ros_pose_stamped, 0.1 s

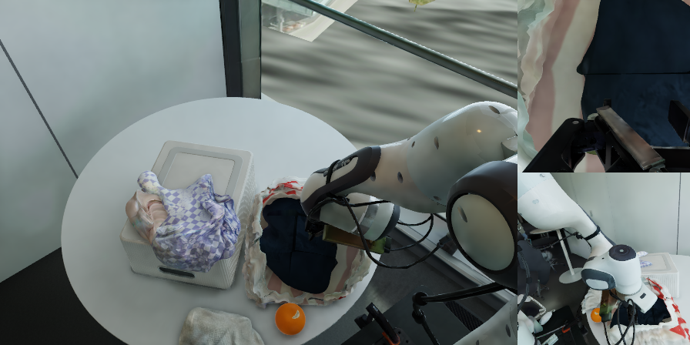R 420 -71 103, 16 19 -97, 60 77 24, 59. Camera 60 336 969, 56 -33 -76, -51 -86 0
pose: {position: {x: 0.4197, y: -0.0707, z: 0.1026}, orientation: {x: 0.323, y: 0.938, z: 0.114, w: 0.045}}
gripper: {position: 0.0586}

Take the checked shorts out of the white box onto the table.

pose: {position: {x: 0.4185, y: -0.0703, z: 0.1152}, orientation: {x: 0.323, y: 0.939, z: 0.115, w: 0.044}}
gripper: {position: 0.0582}
